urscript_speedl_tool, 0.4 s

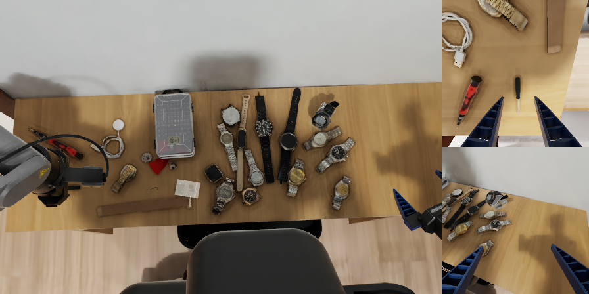R 426 890 131, -32 59 74, 92 0 39, 101. L -369 984 146, 0 100 0, 4 0 -100, 44. Camera 1050, 0 97 24, 100 0 0

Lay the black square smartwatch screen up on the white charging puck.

speedl(in_tool([0.000, 0.000, 0.000, 0.00, 0.00, 0.00]), a=5) # right
rq_move(0) # right
speedl(in_tool([0.011, -0.005, 0.000, 0.00, 0.00, 0.02]), a=5) # left
rq_move(142) # left
